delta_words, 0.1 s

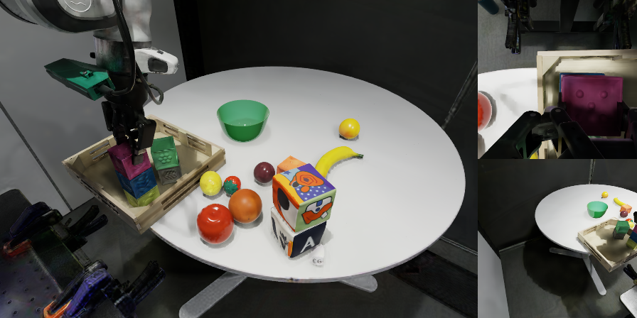R -229 339 421, -17 96 -20, -77 0 64, 48. Camera 487, -2 65 76, 100 3 0

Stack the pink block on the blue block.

R left 1 up 2 near 1 tipaway 0 close 41
